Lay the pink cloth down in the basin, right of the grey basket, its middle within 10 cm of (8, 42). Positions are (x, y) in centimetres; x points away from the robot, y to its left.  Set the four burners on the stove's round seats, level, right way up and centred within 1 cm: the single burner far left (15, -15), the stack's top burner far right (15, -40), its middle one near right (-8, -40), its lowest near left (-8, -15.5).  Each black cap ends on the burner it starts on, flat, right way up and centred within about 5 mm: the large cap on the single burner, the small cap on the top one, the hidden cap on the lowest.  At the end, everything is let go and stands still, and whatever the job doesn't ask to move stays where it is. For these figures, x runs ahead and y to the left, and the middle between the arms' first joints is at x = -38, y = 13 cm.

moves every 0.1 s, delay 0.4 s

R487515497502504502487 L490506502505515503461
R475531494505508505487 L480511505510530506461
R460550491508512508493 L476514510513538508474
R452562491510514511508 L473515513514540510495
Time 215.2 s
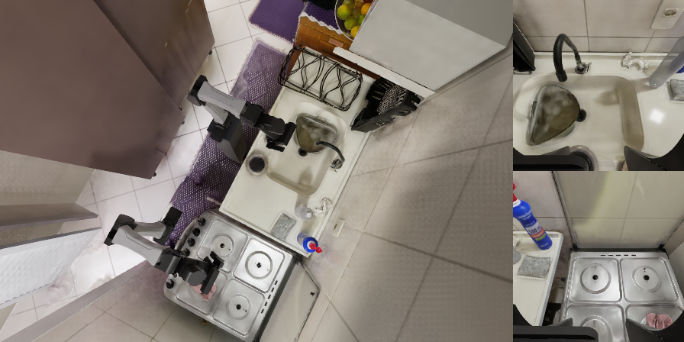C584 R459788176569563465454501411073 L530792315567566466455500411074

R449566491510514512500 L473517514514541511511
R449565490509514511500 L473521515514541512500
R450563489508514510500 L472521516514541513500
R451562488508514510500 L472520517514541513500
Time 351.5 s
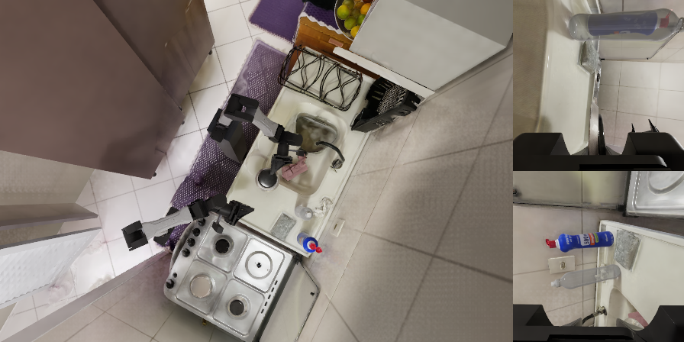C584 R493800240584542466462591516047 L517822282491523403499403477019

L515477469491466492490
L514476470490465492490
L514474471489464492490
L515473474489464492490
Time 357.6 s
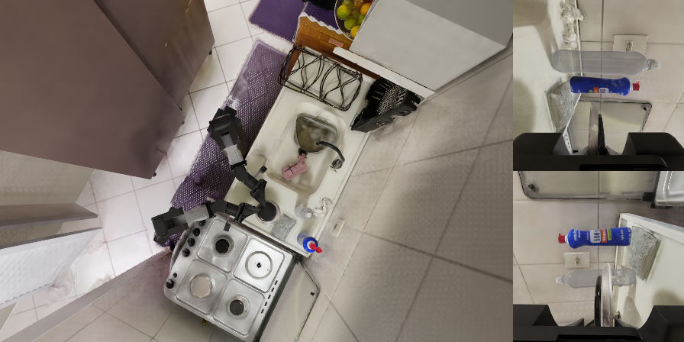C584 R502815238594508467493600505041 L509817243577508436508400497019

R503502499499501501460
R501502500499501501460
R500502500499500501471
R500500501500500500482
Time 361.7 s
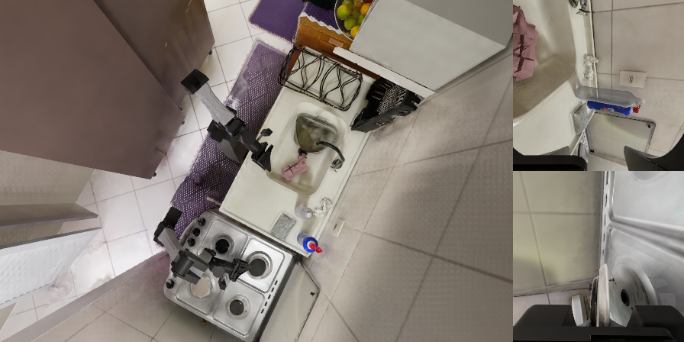C584 R493852163590527465476596510019 L512803285574533441526405480074

R500502502
R500503502
R499504503
R499503503
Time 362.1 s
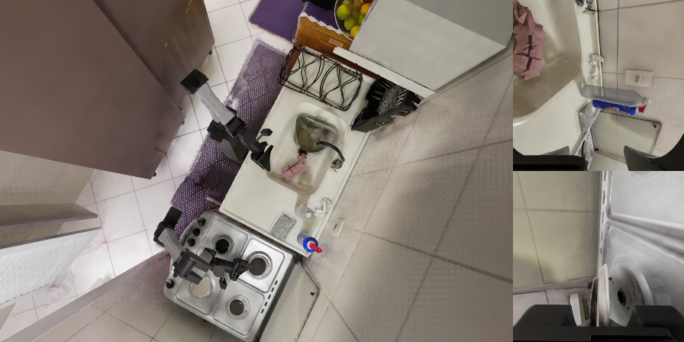C584 R493854163591526466476597510019 L511806286572536441528407477074

R500502502
hold
hold
R498510500502500504508
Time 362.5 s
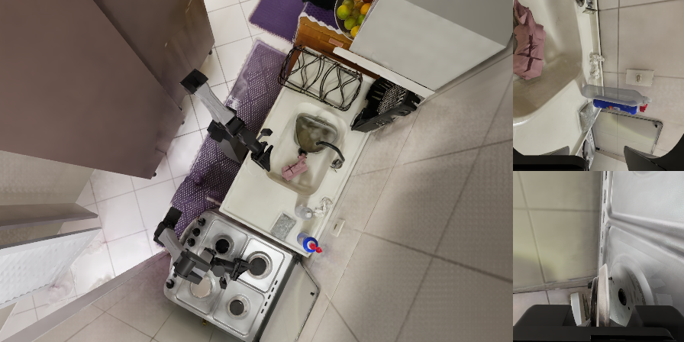C584 R493854164591525467477597509019 L511806286572537441528407476074

R497519500503500508500
R497525500505500512500
R496530501507500516500
R497526501507500517508
R496524501507501518500
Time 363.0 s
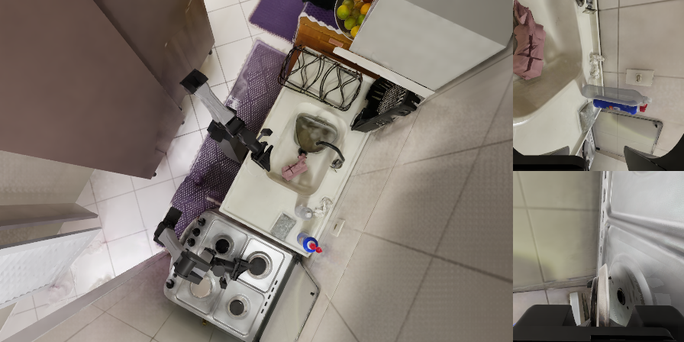C584 R493855164591526467476597509019 L511806286572537441528407476074

R494525502508501519500
R492526502508501518500
R491526504507501517500
R490526505507501516500
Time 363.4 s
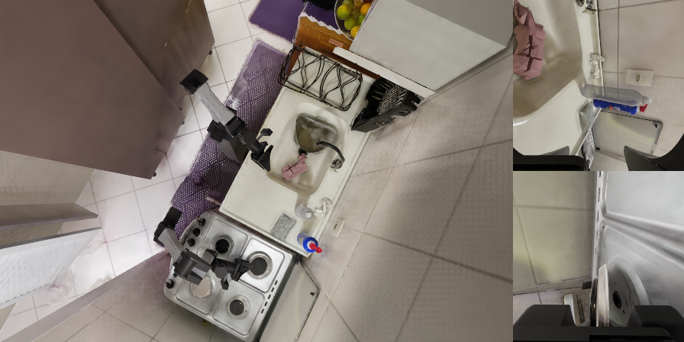C584 R494857163590529468472596509020 L511806286572537441528407476074

R488527506506501515500
R488527506506502514500
R487527506506502513500
R487527507506502513500
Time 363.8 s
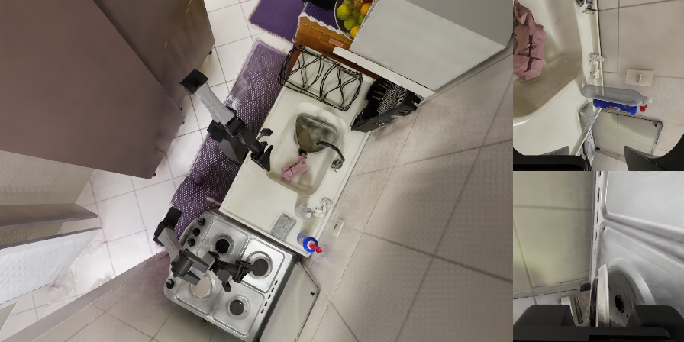C584 R496856162589535469467594511020 L511806286572537441528407476074

R487527506506502513500
R487527506506501513500
R487527506506501512500
R487527506506501511500
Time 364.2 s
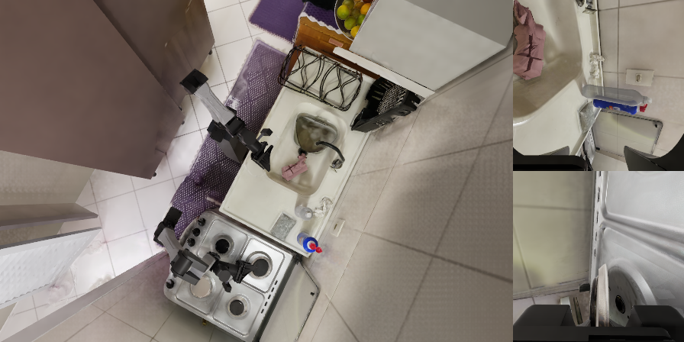C584 R497856161588536469466593511020 L511806286572537441528407476074

R487525506506501510508
R489523506506500509500
R491520505505500508508
R492518505505500507500
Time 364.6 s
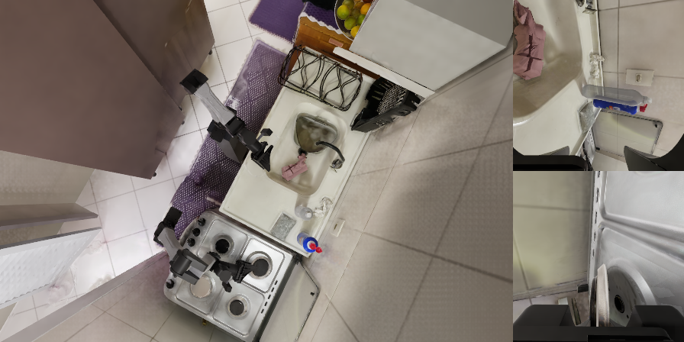C584 R497856161587538469463592511021 L511806286572537441528407476074

R493516505504500506500
R494513504503500504508
R495511503503500504500
R495510503502500503500
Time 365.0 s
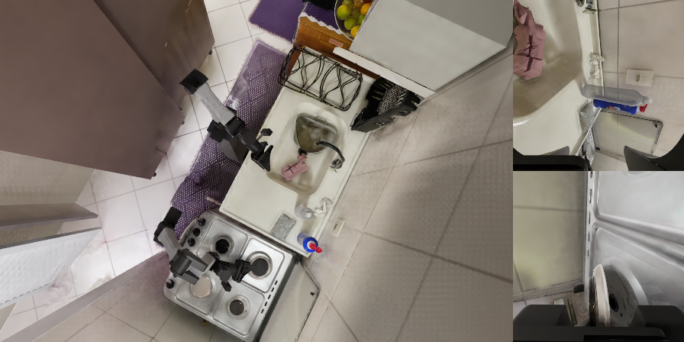C584 R495858162585542469460591513025 L511806286572537441528407476074

R498506502501500502508
R500503501
R500502500
R501500499500500499508
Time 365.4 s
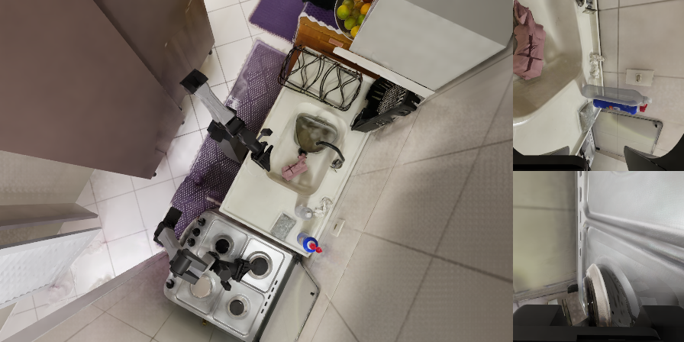C584 R494861163584545470457589515029 L511806286572537441528407476074

hold
hold
hold
R502498499499500499508
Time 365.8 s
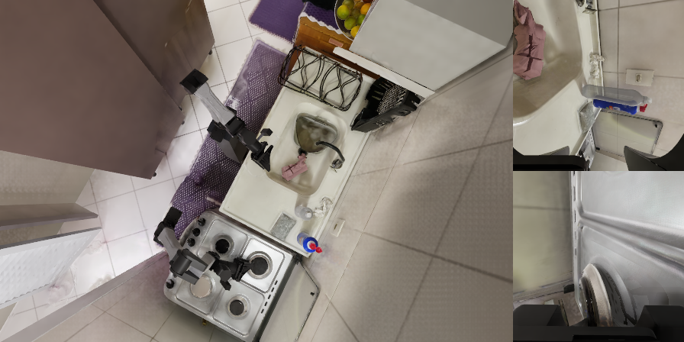C584 R494862163583547470456588516031 L511806286572537441528407476074

R502498499
R502498499
R501498499
R499501500501500502523
R496503501503500505523
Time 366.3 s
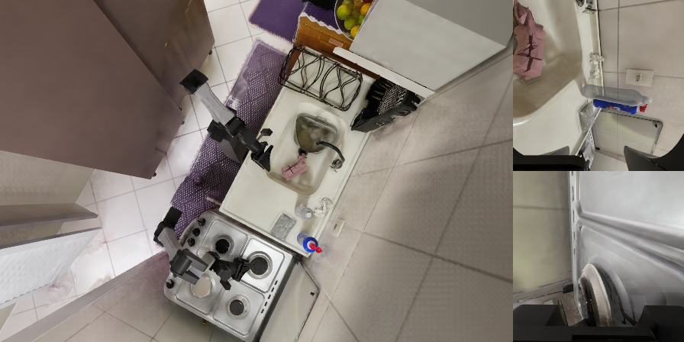C584 R493862163583548470455588516031 L511806286572537441528407476074

R496503502504500508518
R493509503505500513500
R493506503504500514500
R493503503504500514500
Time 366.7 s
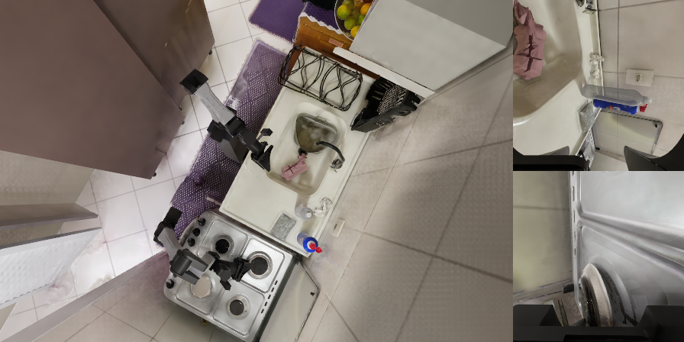C584 R493862163583547470456588516036 L511806286572537441528407476074

R490500503503500512500
R489498503502500510500
R483500506503500509500
R480502509503500509500
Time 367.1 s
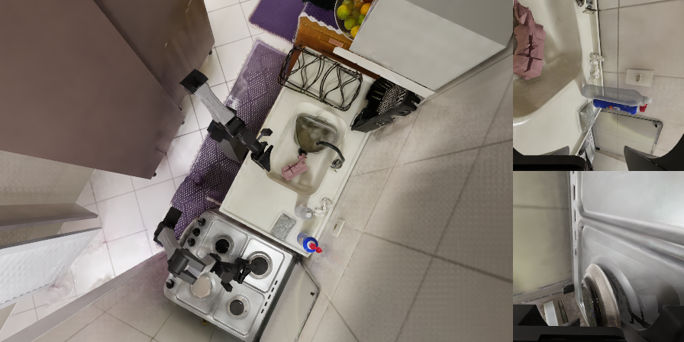C584 R495861163581552472451585518052 L511806286572537441528407476074

R476501512504500510500
R474499514506500512500
R477489515507500513522
R482477515506500513522
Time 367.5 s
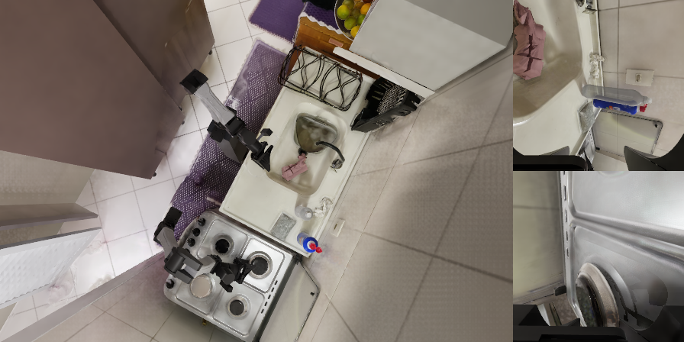C584 R492861164576560473444580521052 L511806286572537441528407476074

R488462514506500513514
R494451512505500512500
R502437511503499508500
R516419503499499501500
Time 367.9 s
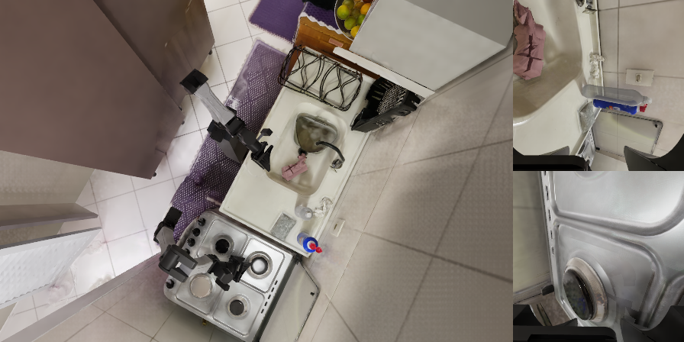C584 R486861167567570476435571525067 L511806286572537441528407476074

R532408492494500492500
R539405487492500487500
R537418487491500485500
R533430488492501484500
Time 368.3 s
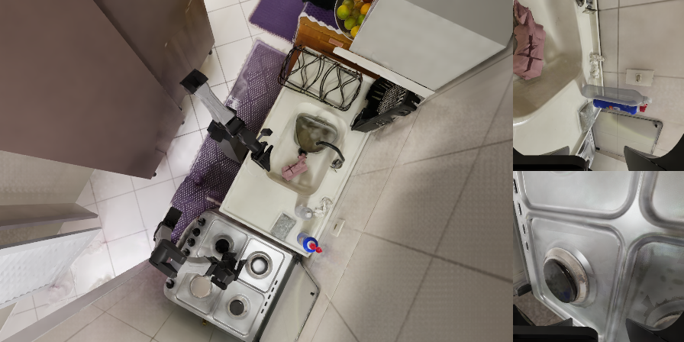C584 R478856174548586485420550532073 L511806286572537441528407476074

R529442489492501484500
R528447488492501482500
R531446486491501480500
R534445485490501479500
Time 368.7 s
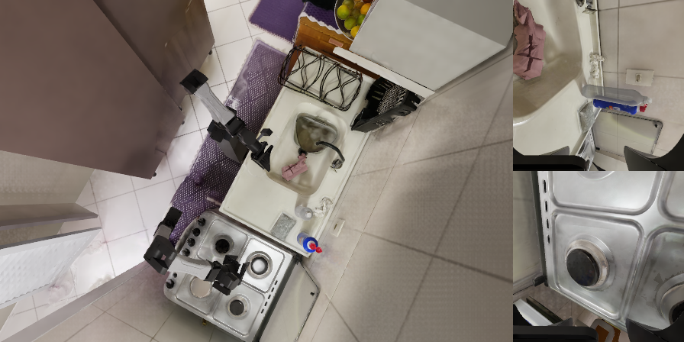C584 R481842173545588486417548530073 L511806286572537441528407476074

R535444484490501478500
R536444484490501478500
R535447484490501479500
R531457486491501482500
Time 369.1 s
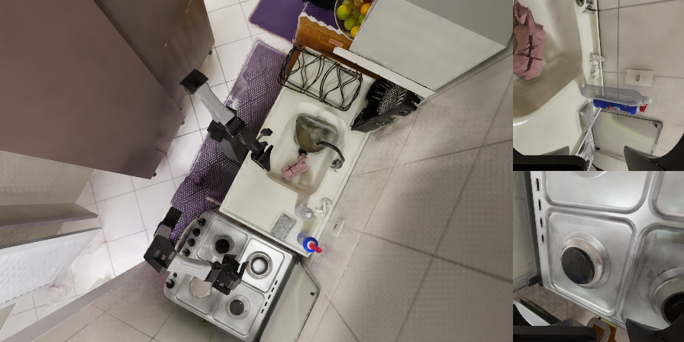C584 R480842174541590487415543531073 L511806286572537441528407476074

R523473489494501486500
R515488492496500491500
R509497494498500495500
R505499497499500497500
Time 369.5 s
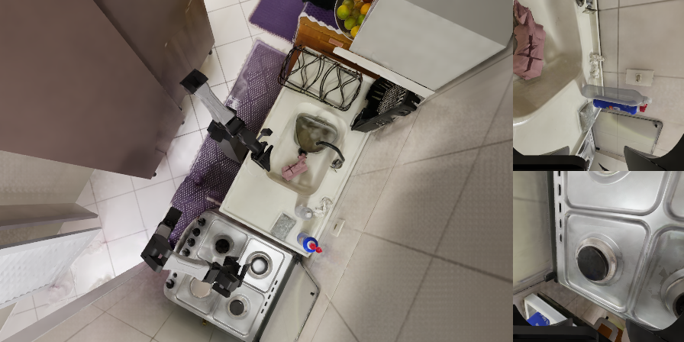C584 R483835173547587484418550530073 L511806286572537441528407476074

R502502498
R500504500
R499505501
R498506502
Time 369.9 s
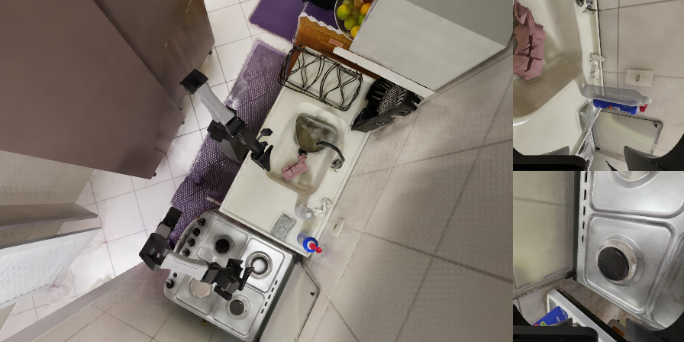C584 R488828171556580479425560527073 L511806286572537441528407476074

R497506502
R497506502
R497506502
R498506501
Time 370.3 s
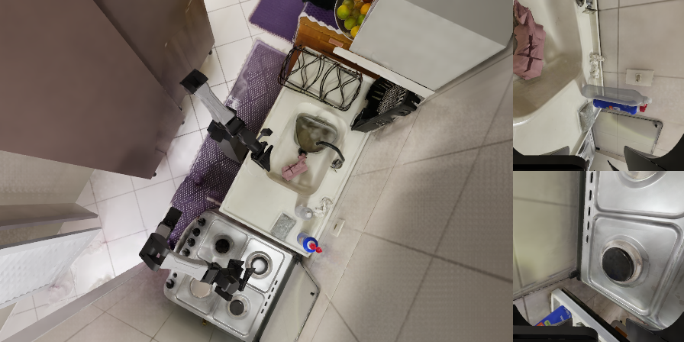C584 R489826170558578478426562527073 L511806286572537441528407476074

R498505501
R498504501
R499502501
hold
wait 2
